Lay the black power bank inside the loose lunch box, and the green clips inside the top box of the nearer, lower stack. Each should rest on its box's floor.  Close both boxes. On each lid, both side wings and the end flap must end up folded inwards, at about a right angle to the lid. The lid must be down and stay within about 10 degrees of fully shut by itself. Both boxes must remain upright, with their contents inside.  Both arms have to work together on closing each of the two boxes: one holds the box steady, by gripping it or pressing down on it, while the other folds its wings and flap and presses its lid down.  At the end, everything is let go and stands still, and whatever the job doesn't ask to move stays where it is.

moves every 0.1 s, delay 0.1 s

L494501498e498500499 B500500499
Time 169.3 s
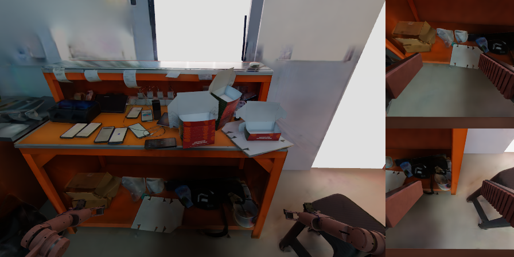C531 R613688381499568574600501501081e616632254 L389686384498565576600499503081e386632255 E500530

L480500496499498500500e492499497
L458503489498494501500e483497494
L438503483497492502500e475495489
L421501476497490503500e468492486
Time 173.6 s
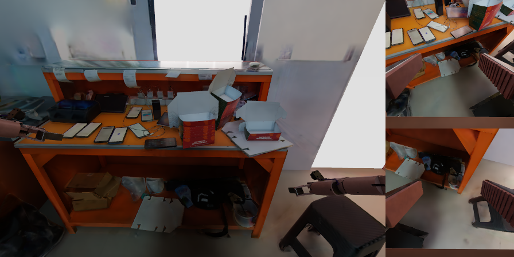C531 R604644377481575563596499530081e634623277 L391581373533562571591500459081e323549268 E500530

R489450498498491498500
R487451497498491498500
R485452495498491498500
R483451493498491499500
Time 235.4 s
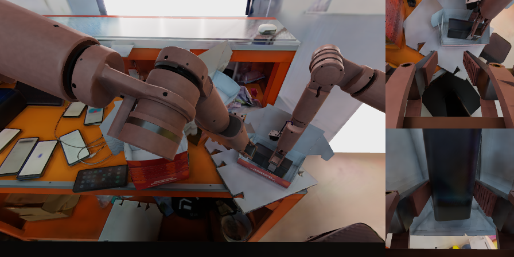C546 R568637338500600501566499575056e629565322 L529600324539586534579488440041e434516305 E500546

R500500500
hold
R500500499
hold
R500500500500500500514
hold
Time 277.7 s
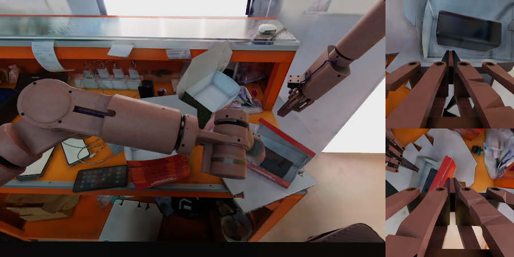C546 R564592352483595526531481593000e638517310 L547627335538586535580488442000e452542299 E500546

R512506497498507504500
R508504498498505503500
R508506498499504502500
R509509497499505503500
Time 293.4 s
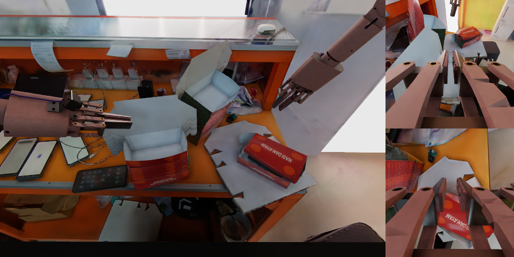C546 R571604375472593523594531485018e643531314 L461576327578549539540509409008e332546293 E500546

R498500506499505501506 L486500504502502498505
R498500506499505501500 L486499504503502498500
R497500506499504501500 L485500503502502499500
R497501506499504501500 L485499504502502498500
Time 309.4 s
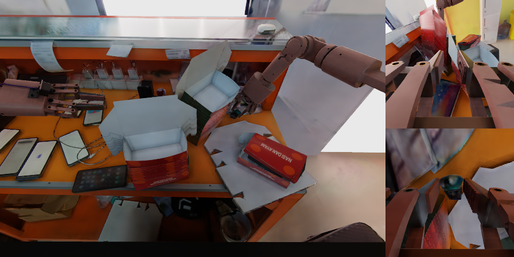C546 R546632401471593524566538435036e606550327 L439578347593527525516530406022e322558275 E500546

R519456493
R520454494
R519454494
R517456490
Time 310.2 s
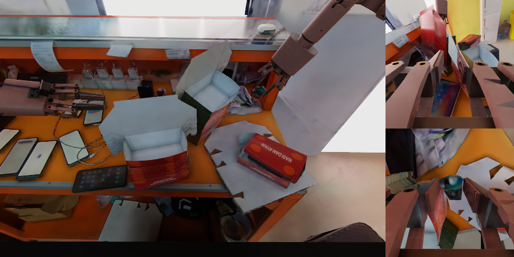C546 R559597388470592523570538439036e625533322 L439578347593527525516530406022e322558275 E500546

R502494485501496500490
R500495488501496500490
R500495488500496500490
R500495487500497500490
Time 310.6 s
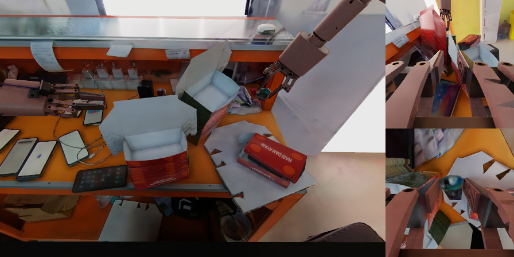C546 R559594381468592522574539445036e631532320 L439578347593527525516530406022e322558275 E500546

R500495487501497500490
R500495488501496500490
R501497492
R500497491500498500490
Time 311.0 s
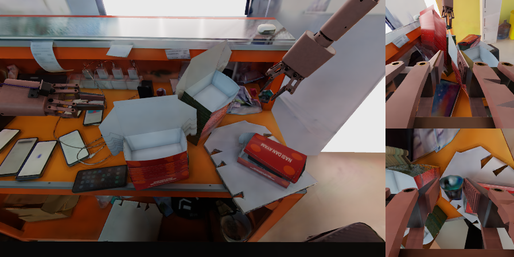C546 R559592376467592521577539449036e634531318 L439578348593527525516530406022e322558275 E500546

R499496488500496500490
R499495488501496500490
R499495488501497500490
R499495487500496500490
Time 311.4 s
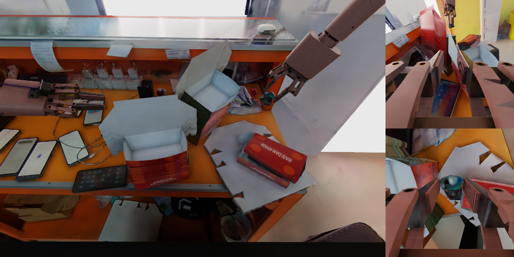C546 R559590371466592520579539454036e637530317 L439578348593527525516530406022e322558275 E500546

R498496487500496500490
R498496489501497500490
R497496489501496500490
R495496488500496500490e501503501
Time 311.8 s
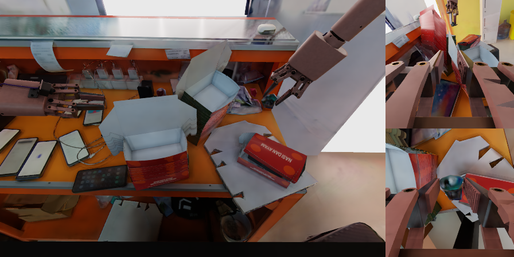C546 R558589365465592518582539458036e638529316 L439578348593527525516530406022e322558275 E500546

R494496488500496500490e500503502
R493496489501496500490
R494497489501496500490
R494497489500496500490
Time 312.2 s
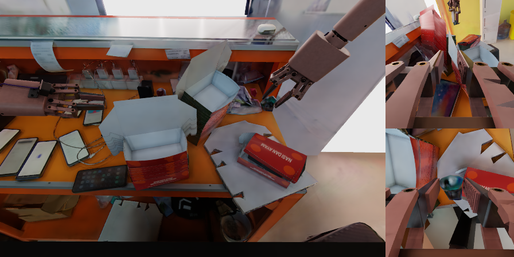C546 R556587360464592516584539464036e638529316 L439578348593527525516530406022e322558275 E500546

R496498493
R494498495501498500490
R490498493501497500490
R489498491500496500490
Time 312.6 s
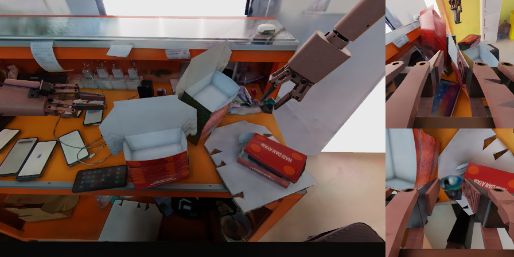C546 R553586357464592516586540467036e638529316 L439578348593527525516530406022e322558275 E500546

R489498491500496500490
R490498492501497500490
R489498492501497500490
R493499495
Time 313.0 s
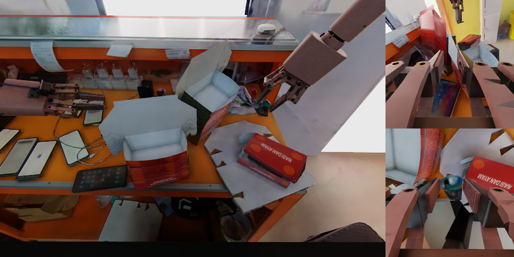C546 R549585353463592514587540472036e636528317 L439578348593527525516530406022e322558275 E500546

R492499496500498500490
R488499495500497500490
R487500494500497500490
R487500494500497500490
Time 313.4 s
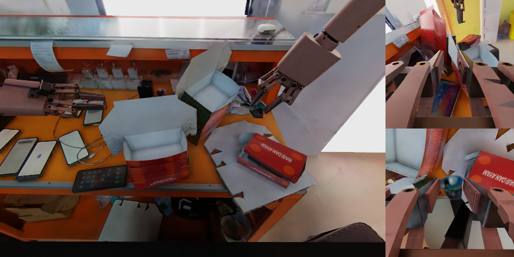C546 R544585351462592513588540476036e633528318 L439578348593527525516530406022e322558275 E500546

R487499495501497500490
R488499495501497500490
R487500495500497500490e490505506
R492500497e493505505
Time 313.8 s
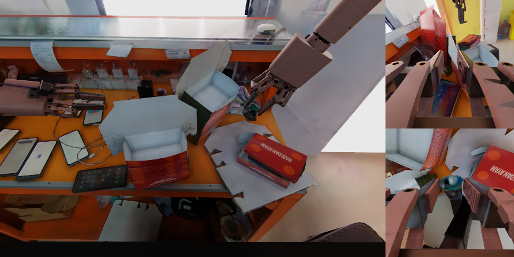C546 R538584348461591512589540480036e629528320 L439578348593527525516530406022e322558275 E500546

R492500497500498500490
R488500496501497500490
R486499494500497500490
R488499495500497500490
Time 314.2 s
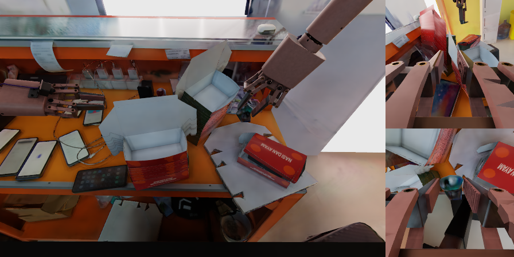C546 R534585347461592511590540483036e625529321 L439578348593527525516530406022e322558275 E500546

R487500495501497500490
R487500495500497500490
R487500495500497500490
R491500496
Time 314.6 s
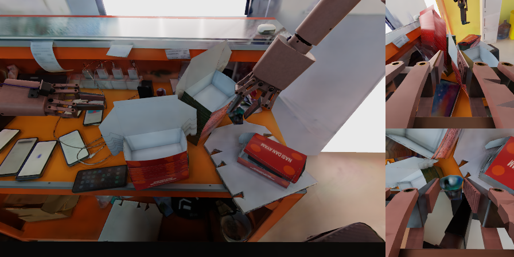C546 R528585344461592509591540487036e620528322 L439578347593527525516530406022e322558275 E500546

R491500496500498500490
R488499496500497500490
R487499496501497500490
R487500495501497500490
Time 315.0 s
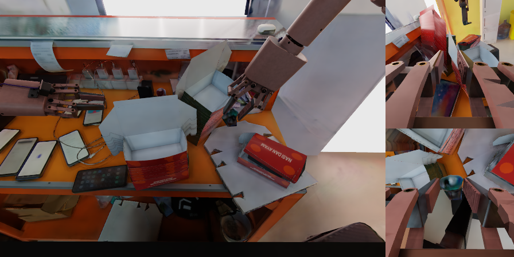C546 R524585343460592508591540491036e616528323 L439578347593527525516530406022e322558275 E500546

R487500495500497500490
R487500495500497500490
R488500495501497500490
R492499497
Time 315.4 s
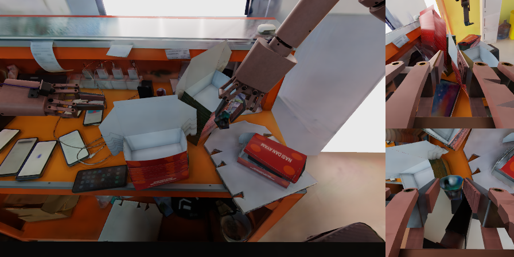C546 R518585340460591507591540495036e611528324 L439578347593527525516530406022e322558275 E500546

R491500496500498500490e490504502
R488500495500497500490e487505503
R486500495500497500490
R487500495500497500490
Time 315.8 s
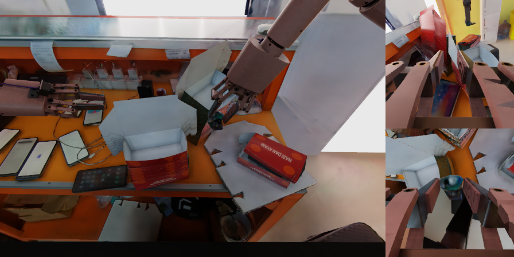C546 R513584339460591506591540499036e607529324 L439578347593527525516530406022e322558275 E500546

R487500495500497500490
R487500495501497500490
R487500495501497500490
R491500497
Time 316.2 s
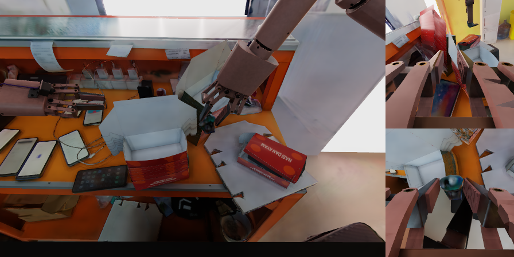C546 R508585337460591505592540503036e602529324 L439578347593527525516530406022e322558275 E500546

R491501497500498500490
R488502497500497500490
R487502497
R487502497500498500490
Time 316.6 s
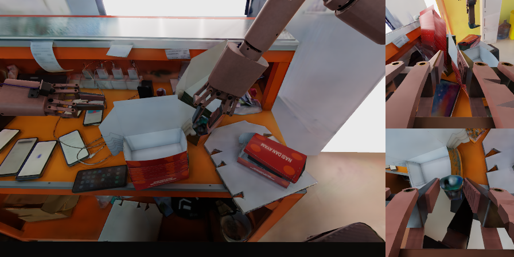C546 R503585335460591504591540506036e597530324 L439578347593527525516530406022e322558275 E500546

R487503497501497500490
R487503497501497500490
R488503497500497500490
R488504498
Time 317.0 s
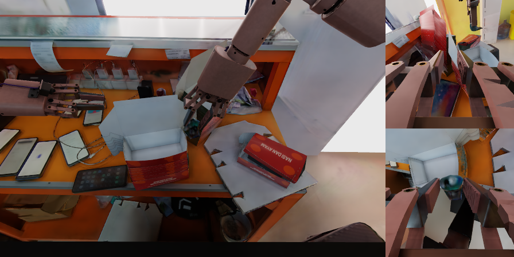C546 R498586334459591503591540510036e592530324 L439578347593527525516530406022e322558275 E500546

R487505499
R487506500500498500490
R488506500
R488506499
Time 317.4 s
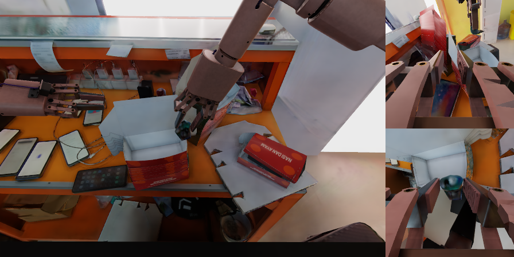C546 R492588334459591502591540512036e586531323 L439578347593527525516530406022e322558275 E500546

R488506499500499500490
R488506500
R493504500e491507499
R493504500500499500490e491507499
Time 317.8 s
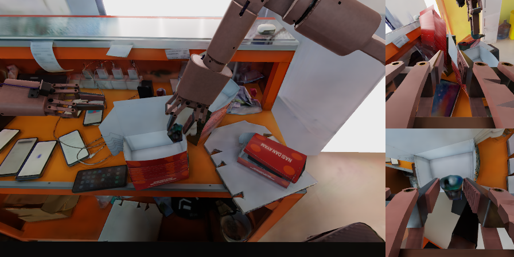C546 R487590334459591502591540513036e582533322 L439578347593527525516530406022e322558275 E500546

R489506500500498500490
R488507500
R488507500
R488507500500499500490
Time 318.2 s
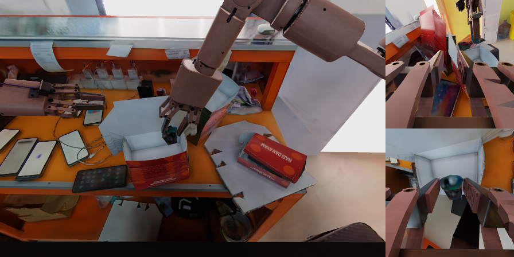C546 R483593334459591501590540514036e577535321 L439578347593527525516530406022e322558275 E500546

R488507500
R490507501501499500490
R492505501
R493504500500499500490
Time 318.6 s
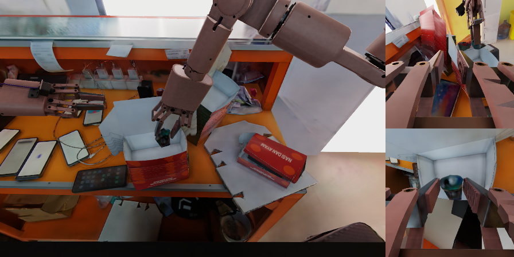C546 R478596335459591501590540516036e573536319 L439578347593527525516530406022e322558275 E500546

R492505500
R492505500
R493504500500499500490
R494504500
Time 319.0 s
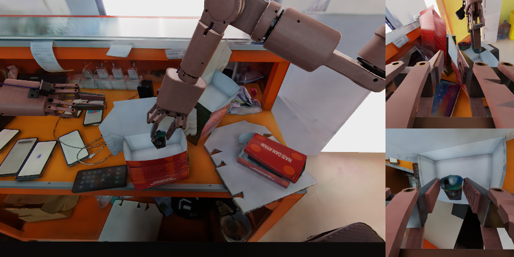C546 R475598335459591501590540517036e569537317 L439578347593527525516530406022e322558275 E500546

R495503500
R495503500
R496503500
R496502500500499500490
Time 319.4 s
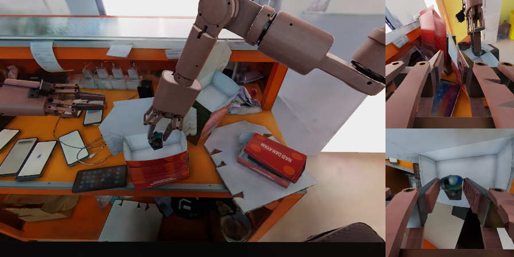C546 R473599335459591501590540517036e567538316 L439578347593527525516530406022e322558275 E500546

R496502500
R497502500
R497502500
R497501500
